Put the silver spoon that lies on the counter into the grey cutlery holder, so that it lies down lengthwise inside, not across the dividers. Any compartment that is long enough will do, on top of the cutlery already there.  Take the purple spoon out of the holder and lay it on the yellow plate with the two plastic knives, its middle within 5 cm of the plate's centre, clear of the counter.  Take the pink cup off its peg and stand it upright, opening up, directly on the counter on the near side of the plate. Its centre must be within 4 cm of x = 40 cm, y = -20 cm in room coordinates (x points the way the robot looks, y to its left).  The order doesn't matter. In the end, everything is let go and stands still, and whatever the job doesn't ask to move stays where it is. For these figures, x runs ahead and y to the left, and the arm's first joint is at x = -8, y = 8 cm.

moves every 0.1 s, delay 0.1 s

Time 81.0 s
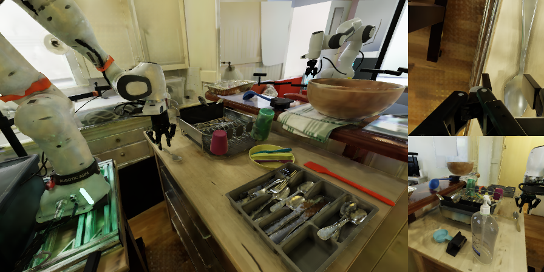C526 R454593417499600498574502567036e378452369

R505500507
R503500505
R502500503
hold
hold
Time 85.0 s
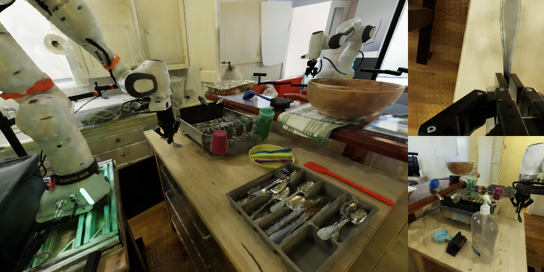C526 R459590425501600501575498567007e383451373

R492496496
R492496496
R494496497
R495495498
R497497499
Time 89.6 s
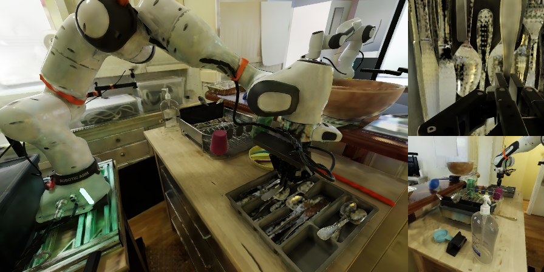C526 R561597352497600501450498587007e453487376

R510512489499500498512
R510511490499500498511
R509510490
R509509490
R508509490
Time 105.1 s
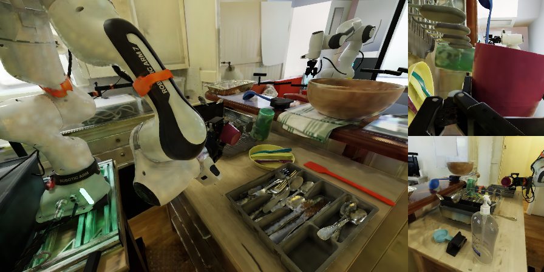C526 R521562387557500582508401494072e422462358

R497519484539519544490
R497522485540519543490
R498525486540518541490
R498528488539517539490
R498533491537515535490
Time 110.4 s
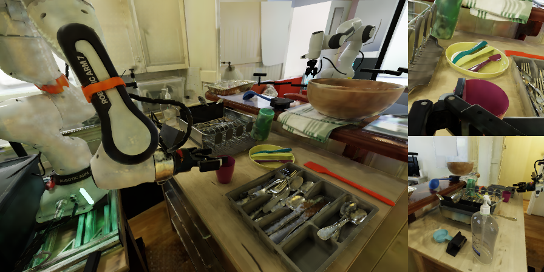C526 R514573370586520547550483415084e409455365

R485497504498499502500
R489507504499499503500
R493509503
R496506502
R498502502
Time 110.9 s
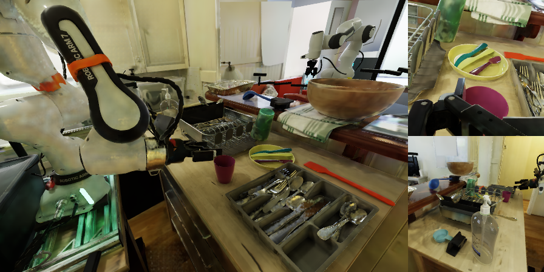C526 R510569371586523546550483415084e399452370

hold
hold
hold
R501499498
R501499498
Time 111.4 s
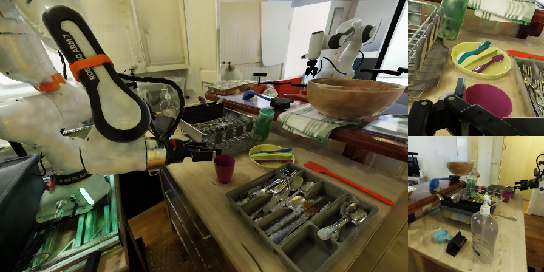C526 R510570372585524546551482416084e399452370

R501499499
hold
hold
hold
hold
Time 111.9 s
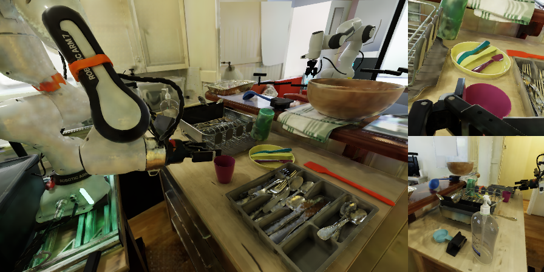C526 R510570371585524546551482416084e399452370

hold
hold
hold
hold
hold
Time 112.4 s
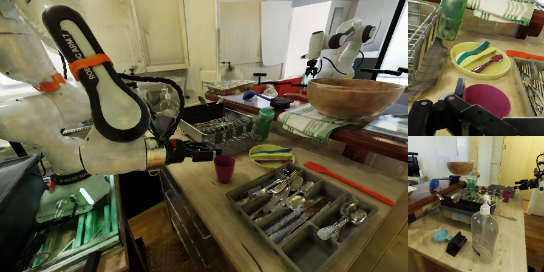C526 R510570371585524546551482416084e399452370

hold
hold
hold
hold
hold
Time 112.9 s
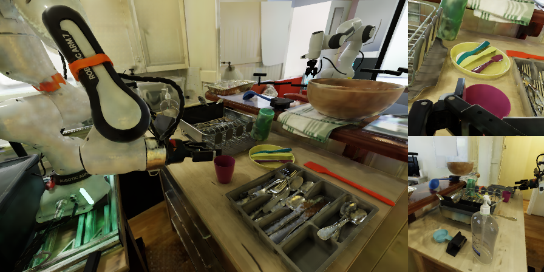C526 R510570371585524546551482416084e399452370

done
